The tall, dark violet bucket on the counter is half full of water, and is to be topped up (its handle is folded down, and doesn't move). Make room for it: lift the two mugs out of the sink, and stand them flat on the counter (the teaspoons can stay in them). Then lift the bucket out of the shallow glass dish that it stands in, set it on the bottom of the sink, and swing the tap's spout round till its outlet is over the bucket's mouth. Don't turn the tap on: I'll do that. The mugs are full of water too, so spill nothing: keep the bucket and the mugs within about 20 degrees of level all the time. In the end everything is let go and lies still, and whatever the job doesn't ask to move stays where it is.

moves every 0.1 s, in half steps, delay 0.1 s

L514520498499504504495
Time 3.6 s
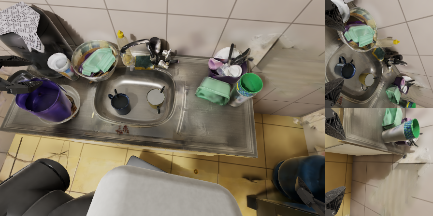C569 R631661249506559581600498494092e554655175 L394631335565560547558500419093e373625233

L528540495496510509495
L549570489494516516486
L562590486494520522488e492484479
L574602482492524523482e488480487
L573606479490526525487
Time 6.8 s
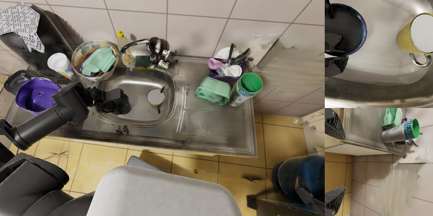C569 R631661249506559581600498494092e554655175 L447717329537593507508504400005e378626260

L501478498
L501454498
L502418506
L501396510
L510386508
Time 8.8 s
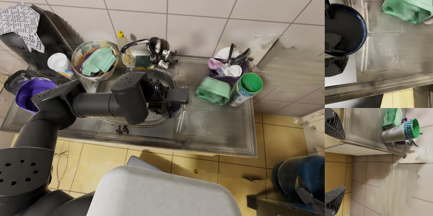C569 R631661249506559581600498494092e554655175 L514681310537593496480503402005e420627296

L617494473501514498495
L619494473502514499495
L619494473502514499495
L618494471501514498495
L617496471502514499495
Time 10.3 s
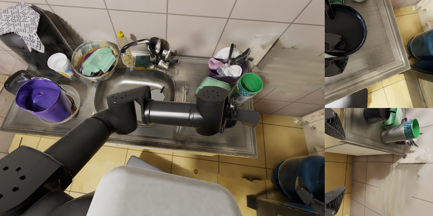C569 R631661249506559581600498494092e554655175 L569690296535593488458504409005e471624291

hold
hold
L501498502499502498523
L499496502499502498523
L490476503500500500519
L482456503498500501508
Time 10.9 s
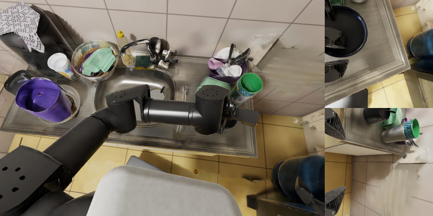C569 R631661249506559581600498494092e554655175 L569689297535593488458504410023e469623292

L470420512
L456396520
L431412535503500497500
L405440546
L384490554
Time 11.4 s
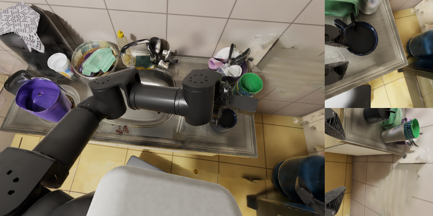C569 R631661249506559581600498494092e554655175 L556670301536593487458504410027e459616301

L382518556504498499500
L377540551
L379538551502500499500
L378538553
L378538553502498499500
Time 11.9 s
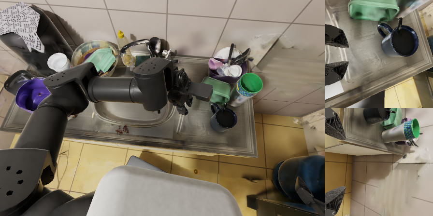C569 R631661249506559581600498494092e554655175 L526675316537593490458507410027e428617304

L378538553502496499505
L378538553500496500505
L378540553500498500505
L376542556
L387558551502496501500
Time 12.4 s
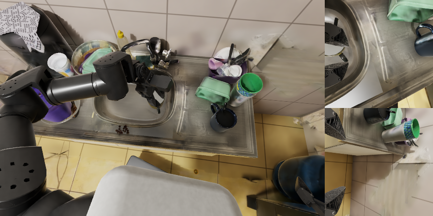C569 R631661249506559581600498494092e554655175 L497684329538592492458509410032e401614296

L401574549
L444574523e486520477
L479566508e507532488
L506536492
L503512495
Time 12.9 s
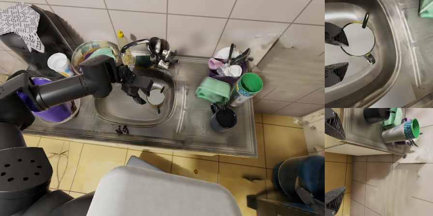C569 R631661249506559581600498494092e554655175 L481699337538592494460510409033e393615291

hold
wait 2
L513520494
L521538492
L525556485
L526562487
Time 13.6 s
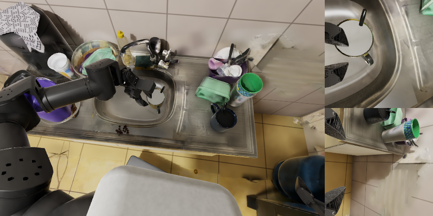C569 R631661249506559581600498494092e554655175 L484705337538592494460511409033e396618291

L522556488
L518550491
L511530495500500500467
L505516495500500500467
L501506498500500500477
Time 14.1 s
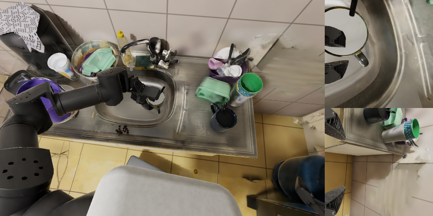C569 R631661249506559581600498494092e554655175 L489716335538592494460510409014e402624291

L501504498498500501495
L499504496498500501495
L499504496500500500495
L499504496
L499504496
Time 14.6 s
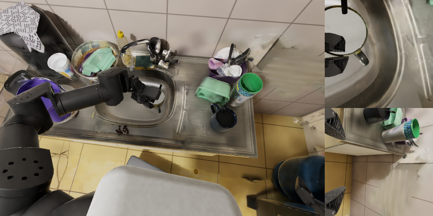C569 R631661249506559581600498494092e554655175 L489716336538592494460511409006e402624291

L499504496
L499504496
L499478496
L499454496
L502418501
L504396507
L512386505
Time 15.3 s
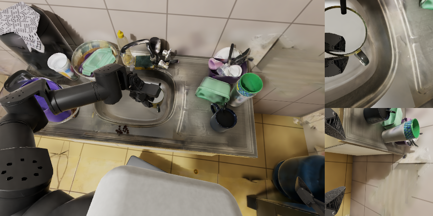C569 R631661249506559581600498494092e554655175 L488706334537593493460509409005e399620292

L519386501
L544398488e516496514
L567410480501498498495e538510519
L598440464501498496495
L610462461503498497495
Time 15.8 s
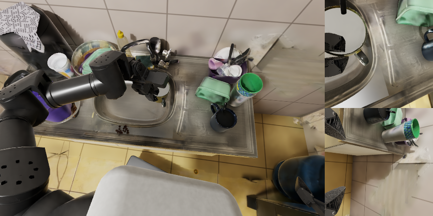C569 R631661249506559581600498494092e554655175 L497682332537593494463509408005e403617295

L613484451499498498495
L615492451499498498495
L614496453
L614496453499498498495
L599510459501496498495e599528490
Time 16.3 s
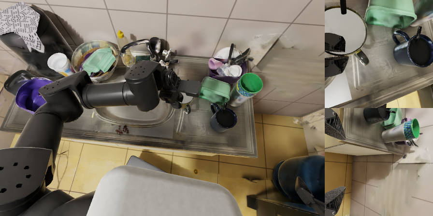C569 R631661249506559581600498494092e554655175 L525680320538593496466509406005e426624300

L586522465e584530480
L549538475
L522540488
L502530501
L502516499
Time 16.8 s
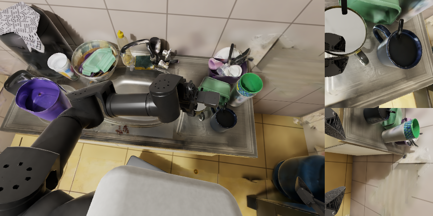C569 R631661249506559581600498494092e554655175 L539687315538592497468510406005e440629297

L502504501
hold
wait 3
L499502498498498501523
L499500498498498501523
L490476501500500500519
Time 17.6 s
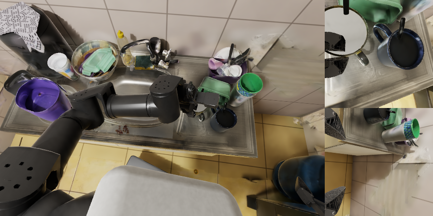C569 R631661249506559581600498494092e554655175 L539688315539592497468510406014e440630297

L482454501500500500508
L467418509
L455394510
L430396525
L409410532499500498500
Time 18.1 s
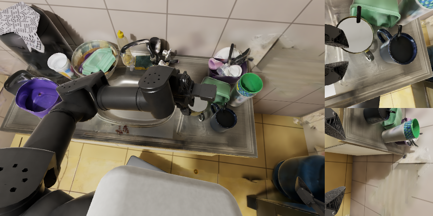C569 R631661249506559581600498494092e554655175 L530672315538592496468509406027e433623301

L388442546
L380462555499498498500
L371480551496496499505
L373480552496496499505e390486459
L371480551496496501506e399480454
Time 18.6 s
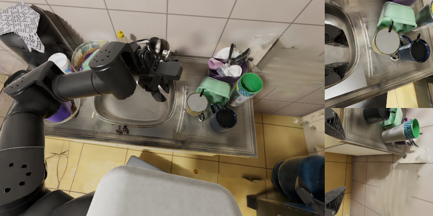C569 R631661249506559581600498494092e554655175 L502660325539592492467506406029e407614299

L371482551
L367480545498496499500
L366480540498496499500
L360480535498494501500
L360480527498494501500
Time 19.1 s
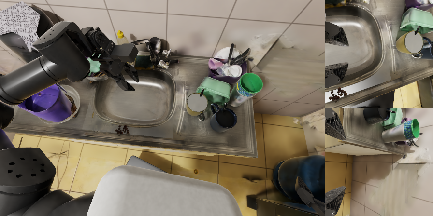C569 R631661249506559581600498494092e554655175 L470656335541591489468503405034e383601287

L365484515499496502505e451276449
L406490512502496508505e486336471
L390496508499494511500
L381488490496496501500
L353484493501492502500
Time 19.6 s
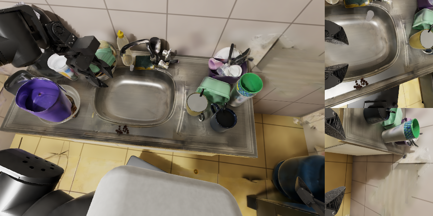C569 R631661249506559581600498494092e554655175 L444651336542590488469502405038e373566275

L354486481501492502500
L358486473498492501500
L362486464498494501500
L365486459500494500500
L369486452500492500500
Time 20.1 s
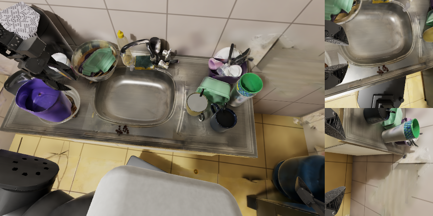C569 R631661249506559581600498494092e554655175 L410647330544589490471503404038e371552261

L371486449499492498500
L372486447499494498500
L371488449502492499500
L376500452502492499500
L380512453500492500500
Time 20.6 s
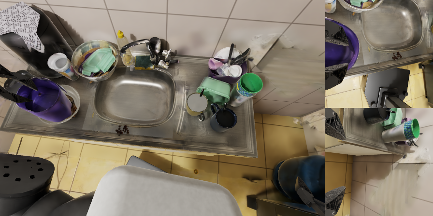C569 R631661249506559581600498494092e554655175 L378643317546589492475504403038e369553252

L421532467
L456544483
L486528493
L496510499
hold
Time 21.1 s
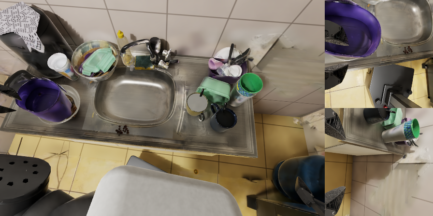C569 R631661249506559581600498494092e554655175 L364650311546589493478504403038e366560252

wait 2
L504528499501506498500
L507556496499514498500
L507576494498510501500
L504578499
L501572498
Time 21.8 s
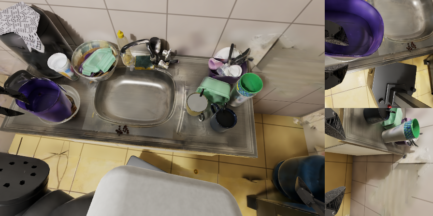C569 R631661249506559581600498494092e554655175 L365661310546589491472505404038e365567256

L501566498
L499540498499502498462
L499518496498502501462
L498504501500498500472
L500500500500500500492
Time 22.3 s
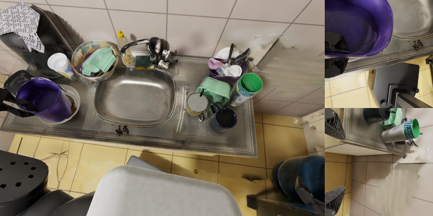C569 R631661249506559581600498494092e554655175 L365672310546588490471504404006e365573261

hold
hold
L499482502
L499462502
L502432506
